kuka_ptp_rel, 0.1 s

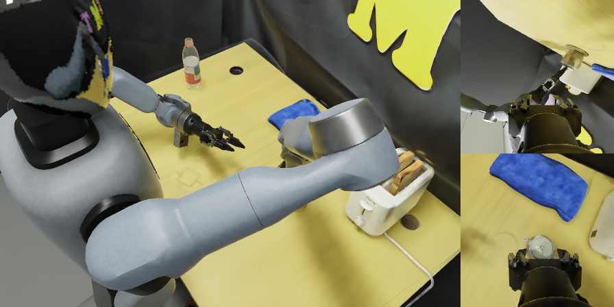R joints 52 73 -112 95 143 -24 22, 517 -54 81, 23 14 -96, 50 -86 0, 75. L joints 12 -29 65 -83 82 26 -64, 412 103 167, 24 -96 15, 88 14 -45, 48. Camera -30 -500 1026, 37 53 -76, 82 -57 -1

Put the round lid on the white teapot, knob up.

R: PTP_REL {A1 1.95, A2 -0.85, A3 0.17, A4 1.51, A5 0.71, A6 -0.82, A7 0.32}
R: GRIP(75.7)
L: GRIP(48.4)
